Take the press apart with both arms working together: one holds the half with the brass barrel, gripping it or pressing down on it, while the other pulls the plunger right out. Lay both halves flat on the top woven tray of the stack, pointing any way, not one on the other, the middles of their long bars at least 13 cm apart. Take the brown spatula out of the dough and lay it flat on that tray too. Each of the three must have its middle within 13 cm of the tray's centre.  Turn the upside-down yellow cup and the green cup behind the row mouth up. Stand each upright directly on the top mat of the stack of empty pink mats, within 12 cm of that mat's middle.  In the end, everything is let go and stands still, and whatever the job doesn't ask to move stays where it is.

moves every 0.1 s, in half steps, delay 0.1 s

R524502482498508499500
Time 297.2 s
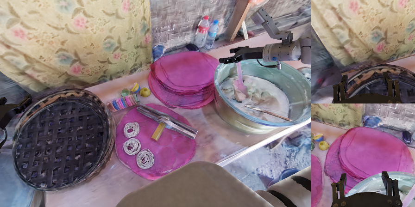C556 R566605382444558559571498570072e632604278 L378608331484528595599502516072e404640211

R548506464498514499500
R553500455499516502500
R553502455498516501492
R561510456495516496492
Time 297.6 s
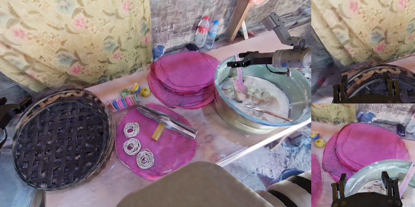C556 R573605376448559562577500564072e632609273 L378608331484528595599502516072e404640211

R561514456495518496495
R561512456497518497495
R562512454497518497495
R559508455497518497500e506480425
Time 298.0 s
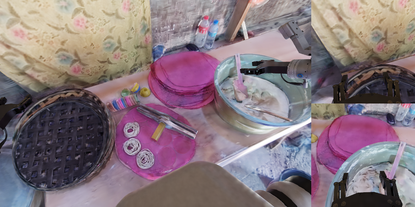C556 R586607367457561567584500554063e636606256 L378608331484528595599502516072e404640211

R559508455497518497495
R561508456497516497495
R559506455497516497500
R557512457495518496494e492482435
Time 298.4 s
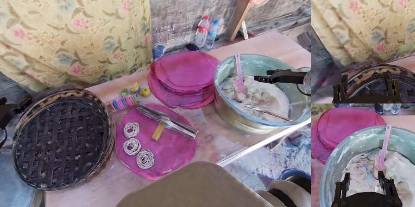C556 R598609358466563570590500543057e636604243 L378608331484528595599502516072e404640211

R557520457493518496495
R556522458493516496500
R547534462489514497493
R542546465487512496493
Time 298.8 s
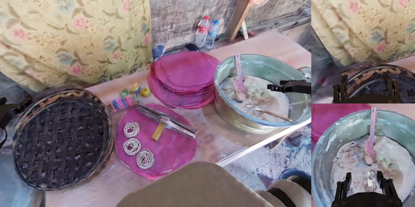C556 R609614349476567570595500532052e634601231 L378608331484528595599502516072e404640211

R536548469487510496500
R521534479490506497500
R511534484490504497494
R510538486489504497494
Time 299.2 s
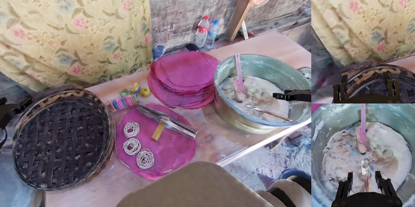C556 R615620345482572567596500526046e632599226 L378608331484528595599502516072e404640211

R510538488488504498500
R507532490492502500500
R507526490494502500500
R507522492494502500500
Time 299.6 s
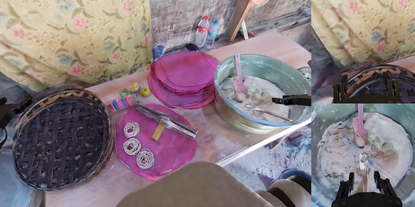C556 R617626343485577562597500524041e632597225 L378608331484528595599502516072e404640211

R506520493494502498500
R506520493494502498500
R504520493
R504520493494502500500
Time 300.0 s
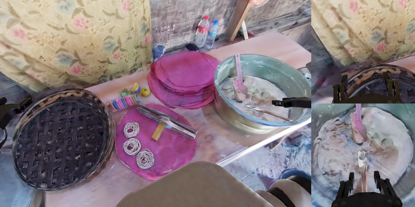C556 R619629342486578561597499523041e632597225 L378608331484528595599502516072e404640211

R502514494
R501508498
R501506498
R499506498
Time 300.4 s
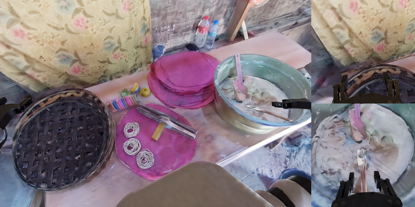C556 R619630341487579559597500522041e632596225 L378608331484528595599502516072e404640211

R499506498
R499504498
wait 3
R501522490492498498500
R503540484487498496500
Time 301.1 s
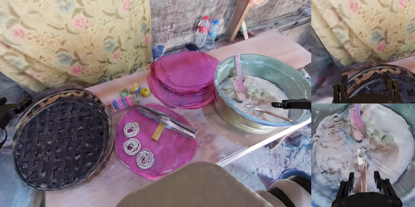C556 R619632340487580558597500523041e632596225 L378608331484528595599502516072e404640211

R502536486489500497500
R501528490492500498500
R501524490492498498500
R500522492494498498500
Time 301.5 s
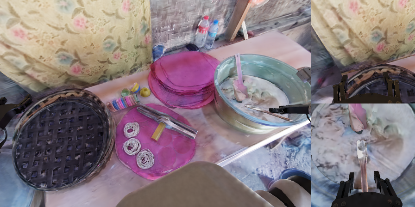C556 R620638338488585552597500523041e632594225 L378608331484528595599502516072e404640211

R500516494496500499500
R501514496
R501514496496500499500
R501514496
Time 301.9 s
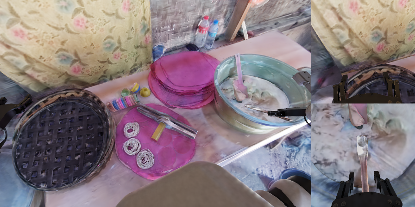C556 R620642336488586549597500523041e632593225 L378608331484528595599502516072e404640211

R501514496496498499500
R502512499
R502506501498500499460e501510502
R500500500500500500460e501512502
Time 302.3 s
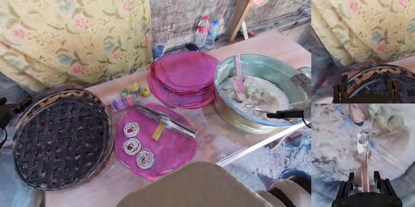C556 R620644335488587547597500524041e632592225 L378608331484528595599502516072e404640211

R499498504502500501473
R499498502502500501488
R499498502500500500488
R500498500500500500488
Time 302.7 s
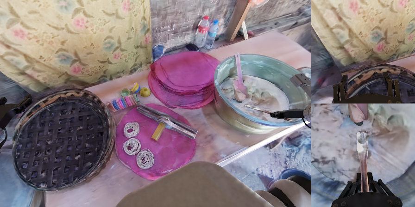C556 R620645336488588547597500524013e632594225 L378608331484528595599502516072e404640211

hold
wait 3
R491470508514498502490
R483440514525496506490
R479424515527494506490
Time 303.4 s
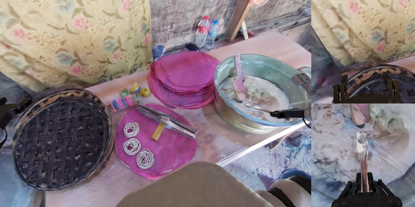C556 R619641336486585551597501525013e632595224 L378608331484528595599502516072e404640211

R477422514525494506490e489536482
R469416512527494506490e491542489
R461406511527494508490
R449414518527490508490
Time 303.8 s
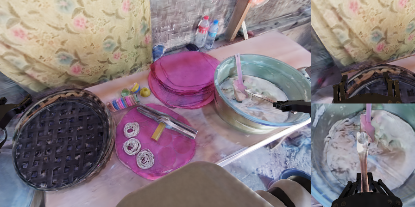C556 R612625339479573565596501529013e630601220 L378608331484528595599502516072e404640211

R436424525527486508490
R433446530522486509490
R439464530519486508490
R444480525514488508490e507496512
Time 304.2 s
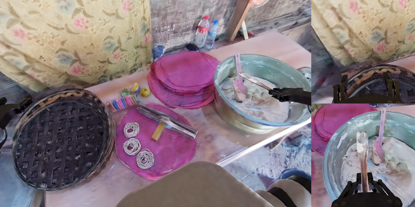C556 R602613343471561573593501537013e630606223 L378608331484528595599502516072e404640211

R464494514507492506490e504486501
R474506511501494502490
R471504514503494503490
R469502514505492504490
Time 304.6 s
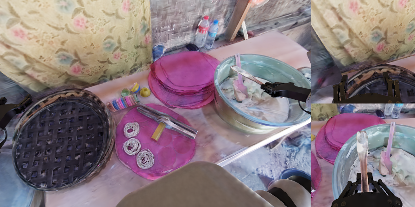C556 R593609347463554576590502543013e631606225 L378608331484528595599502516072e404640211

R474502511505494504490
R481502509503496503490
R483502507
R483502507501496502490
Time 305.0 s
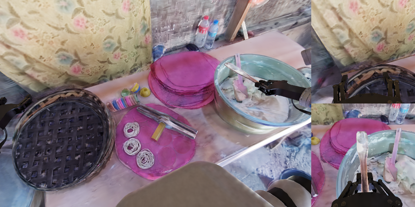C556 R589609349459550576589502546013e631607227 L378608331484528595599502516072e404640211

R483502507
R485502508501496502490
R488504507
R493504504
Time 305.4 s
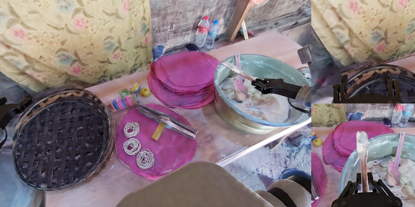C556 R586608350457549576588503548013e632607228 L378608331484528595599502516072e404640211

R498504501
R498504499
R500504500
R500504500
R500504500
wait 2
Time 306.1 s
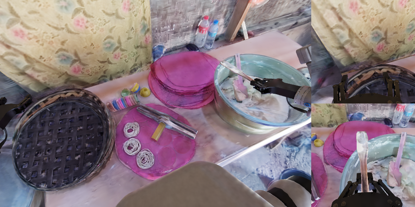C556 R585609351456549576587503549013e632607229 L378608331484528595599502516072e404640211

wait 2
R498502501e500502500
R493502502501498502490e499506502
R484504504502496507490e498512506
R475504505502494509490e499518510
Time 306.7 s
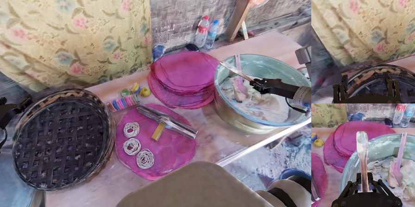C556 R584609351455548575587504549013e632608229 L378608331484528595599502516072e404640211

R467504505500494513490e499524516
R458504506502492515490e498530520
R448504507502488515490e498534527
R437502508501486517490e497536532
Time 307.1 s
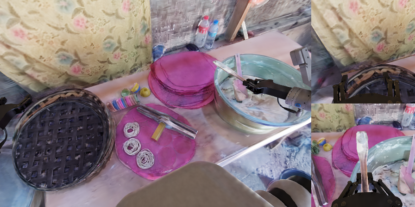C556 R578611352447543573584512553013e631614232 L378608331484528595599502516072e404640211

R431498508502486520490e495538536
R423494506504484520490e493540538
R413492503504480520490e491540545
R404486500504478522490e491540552
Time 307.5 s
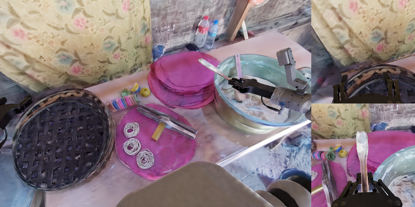C556 R563611354435534568575521562013e630621240 L378608331484528595599502516072e404640211

R399482497504478522490e488538555
R396476492504476520490e486534561
R390472484505474518490e485530564
R387468479506472516490e484526568
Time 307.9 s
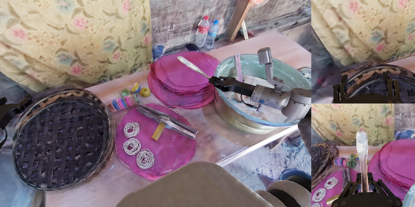C556 R543608353421522557561530574013e628629251 L378608331484528595599502516072e404640211

R386466470506470514490e483520572
R386462464506470514490e481514571
R387464458505472512490e480508573
R392466451506472508490e480502573
